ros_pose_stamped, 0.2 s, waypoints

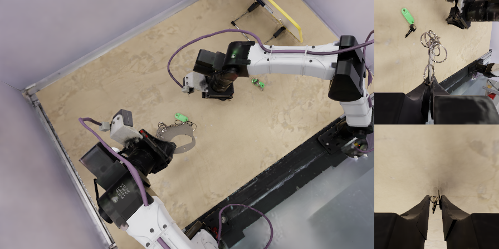R 340 -16 37, 6 14 -99, 86 -51 -2, 18. L 261 236 216, 40 -64 -66, -11 -75 66, 2. Camera 159 252 809, 20 -14 -97, -55 -83 0
right_pose: {position: {x: 0.3400, y: -0.0155, z: 0.0372}, orientation: {x: -0.868, y: -0.490, z: -0.060, w: 0.048}}
right_gripper: {position: 0.0177}
left_pose: {position: {x: 0.2614, y: 0.2360, z: 0.2156}, orientation: {x: 0.910, y: 0.022, z: 0.210, w: 0.356}}
left_gripper: {position: 0.0018}

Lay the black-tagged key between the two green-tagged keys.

right_pose: {position: {x: 0.3406, y: -0.0177, z: 0.0222}, orientation: {x: -0.873, y: -0.484, z: -0.051, w: 0.033}}
right_gripper: {position: 0.0052}
left_pose: {position: {x: 0.2434, y: 0.2231, z: 0.2137}, orientation: {x: 0.902, y: 0.149, z: 0.145, w: 0.379}}
left_gripper: {position: 0.0000}
